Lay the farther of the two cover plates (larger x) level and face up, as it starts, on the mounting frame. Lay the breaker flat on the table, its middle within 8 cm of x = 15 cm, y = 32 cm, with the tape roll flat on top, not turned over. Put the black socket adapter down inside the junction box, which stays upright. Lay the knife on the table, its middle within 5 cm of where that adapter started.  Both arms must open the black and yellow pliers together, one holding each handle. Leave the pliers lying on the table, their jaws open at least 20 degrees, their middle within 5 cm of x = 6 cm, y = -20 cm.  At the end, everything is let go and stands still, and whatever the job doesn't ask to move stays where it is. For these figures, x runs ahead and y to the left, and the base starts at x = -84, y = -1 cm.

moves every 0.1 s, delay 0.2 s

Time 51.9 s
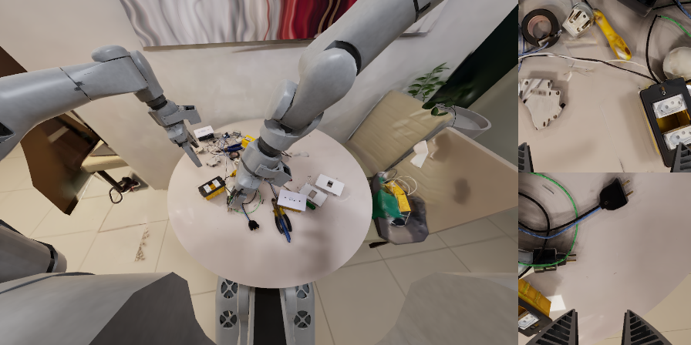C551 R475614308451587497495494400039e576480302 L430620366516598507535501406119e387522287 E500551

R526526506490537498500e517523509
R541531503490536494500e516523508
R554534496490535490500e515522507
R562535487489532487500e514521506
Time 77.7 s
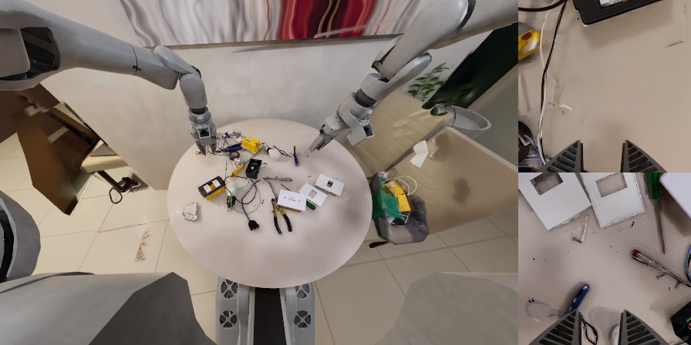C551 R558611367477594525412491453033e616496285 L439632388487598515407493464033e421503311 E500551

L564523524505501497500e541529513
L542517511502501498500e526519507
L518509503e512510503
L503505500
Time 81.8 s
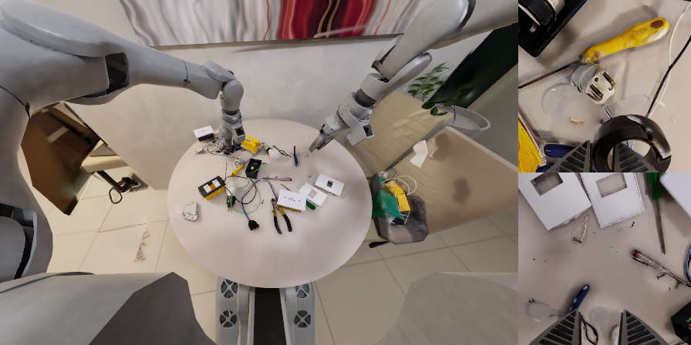C551 R558611367477594525412491453033e616496285 L461633396486596523416500445017e432508316 E500551

L477467462500480500490e487460480
L480461468502481500490
L488475482502488500490
L495491494501496500490
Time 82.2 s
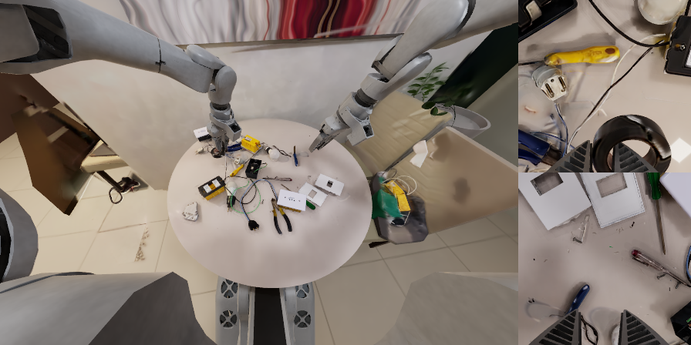C551 R558611367477594525412491453033e616496285 L453624382480596518432500426017e424497310 E500551

L499499498
L500500498
hold
hold
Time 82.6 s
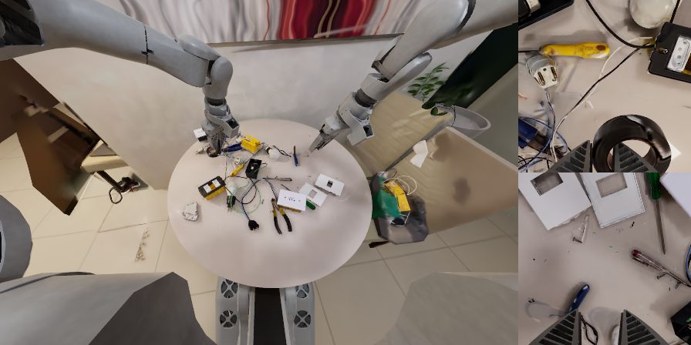C551 R558611367477594525412491453033e616496285 L450618377478596518440501420017e421492307 E500551

hold
L501501498499499499490e499500499
L504505494499497497490e498499499
L507510491499494494490e497499498
L510514488500490491490e496498497
L510516485500487490490e496497496
L507517483500484490490e496497496
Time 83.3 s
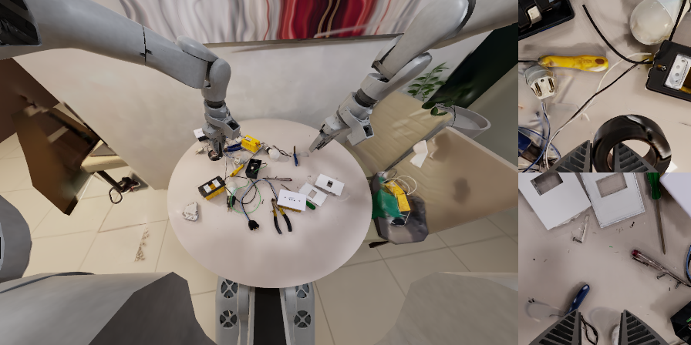C551 R558611367477594525412491453033e616496285 L452621374483598514446503416017e421492306 E500551

L502518482500482491490e495497496
L495519479500479493490e494497495
L486519476500477496490e494497495
L476519472500477499490e493496494
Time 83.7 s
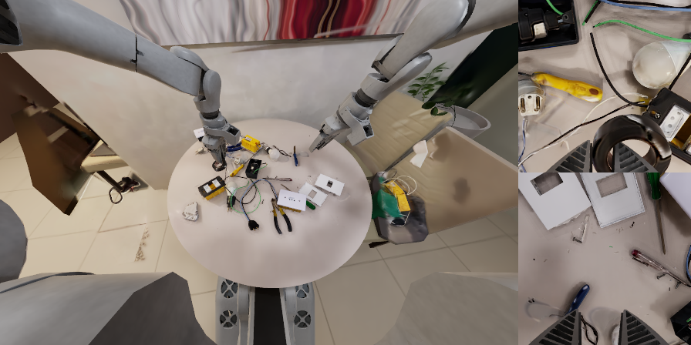C551 R558611367477594525412491453033e616496285 L454629365494599510468508405017e419491305 E500551

L468517467500477501490e493496494
L462515462499478504490e493496494
L458511459498480507490e494497494
L457509455496482508490e494498495
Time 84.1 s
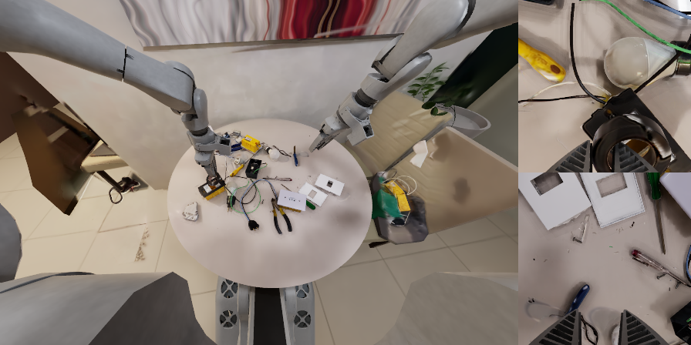C551 R558611367477594525412491453033e616496285 L446637353494600507498507400017e417490303 E500551

L459505454496484509490e494498495
L463502457496487509490e495498495
L469499462496491508490e496498496
L477498472497494506490e496498496
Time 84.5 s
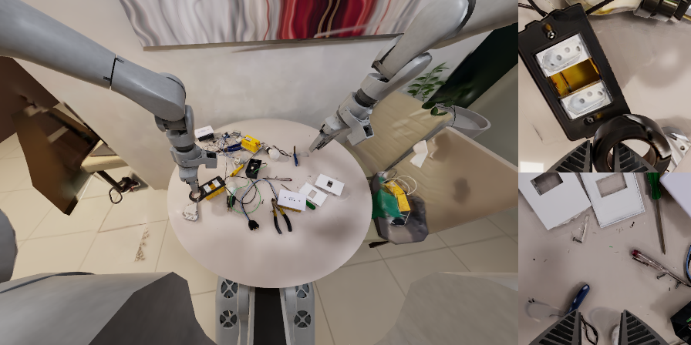C551 R558611367477594525412491453033e616496285 L427641332481598497527502404017e414489301 E500551

L486498484499497503490e497499497
L494499494e499499498
hold
L501500502
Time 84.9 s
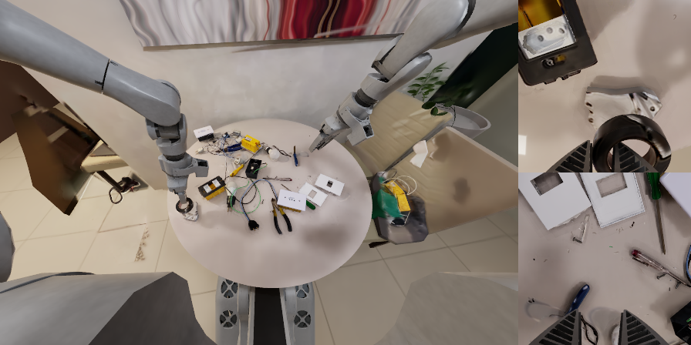C551 R558611367477594525412491453033e616496285 L419641321475596491534500406017e413489300 E500551

L501501502
L501501502
hold
hold
hold
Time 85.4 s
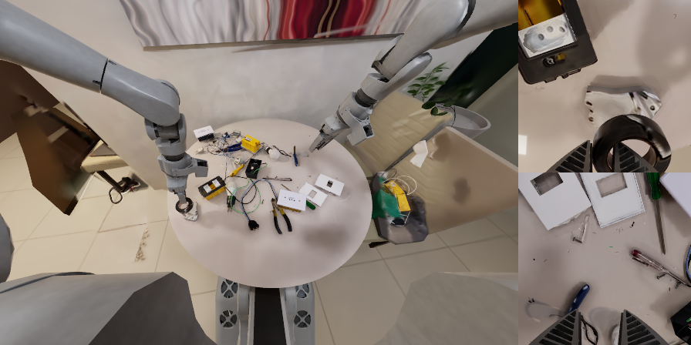C551 R558611367477594525412491453033e616496285 L419640321475596492534501406017e413488300 E500551

hold
L500506500
L500512500
L500515499
L501516499e510508511
L501516500e511508511
L500515501
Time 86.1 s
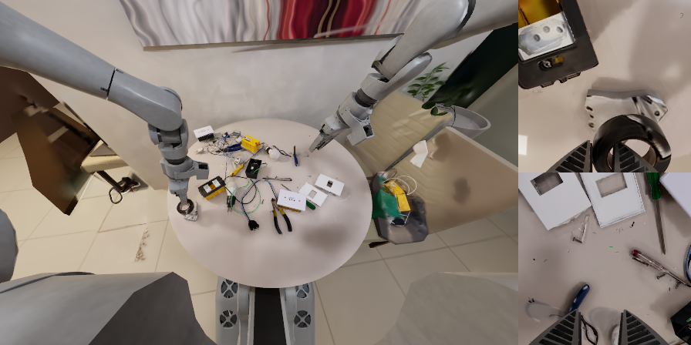C551 R558611367477594525412491453033e616496285 L419645321475596492534501406017e413491302 E500551

L500514499
L500513498
L501513499
L501508500500500501514
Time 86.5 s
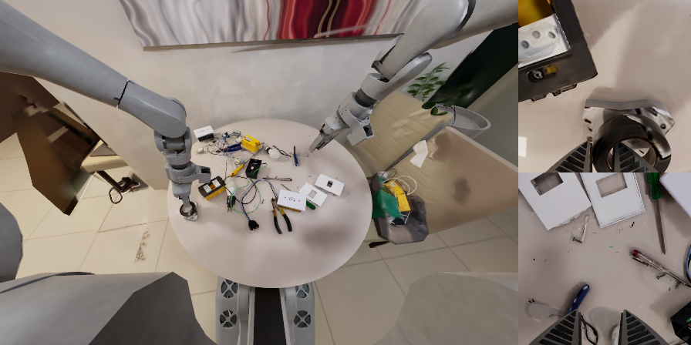C551 R558611367477594525412491453033e616496285 L419650322475596492534501406017e416494305 E500551

L501503500500500501513
L500501500500500500512
L499500500
hold
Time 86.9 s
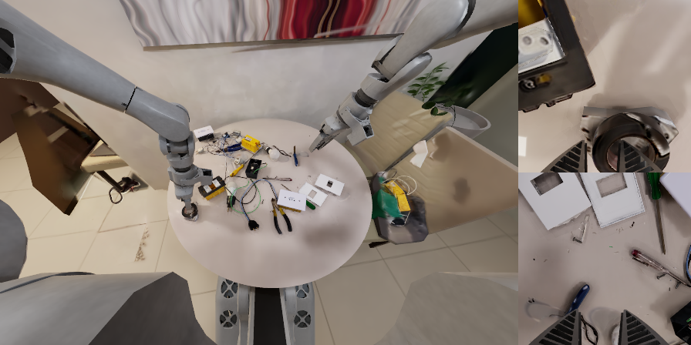C551 R558611367477594525412491453033e616496285 L420653322474596492534501406026e417496306 E500551

hold
hold
L502491501
L504483501
L508470502499503500500
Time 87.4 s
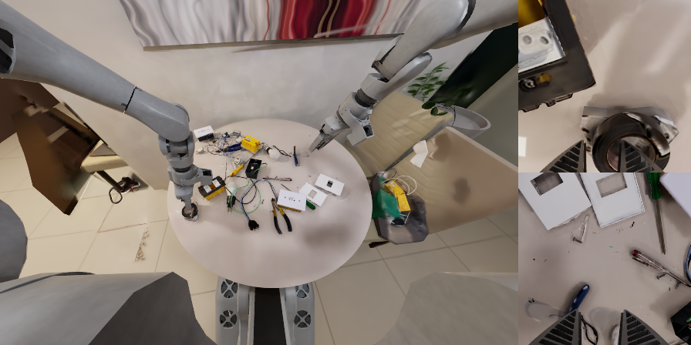C551 R558611367477594525412491453033e616496285 L420653322474596492534501406028e417495306 E500551

L513460503499505499500
L523460510499512497500
L531465512498517495500
L537468511497519494500
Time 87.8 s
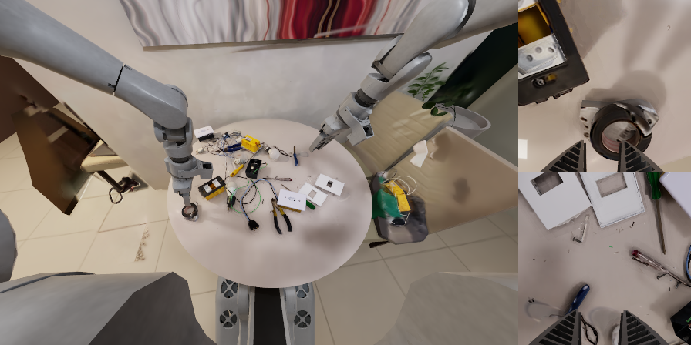C551 R558611367477594525412491453033e616496285 L424641322475597491529499404028e418487302 E500551

L538469510497518494500
L537469510497518494500
L537469510497519494500
L537468510497519494500
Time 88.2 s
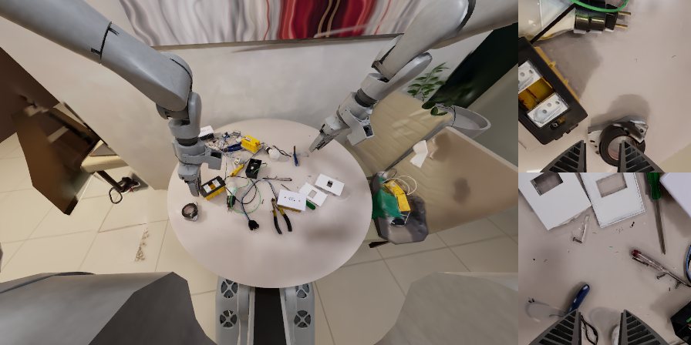C551 R558611367477594525412491453033e616496285 L438629326481598492504493400028e423477297 E500551

L537468511497519494500
L537469512497518494500
L537469511497518494500
L522481506499511496500
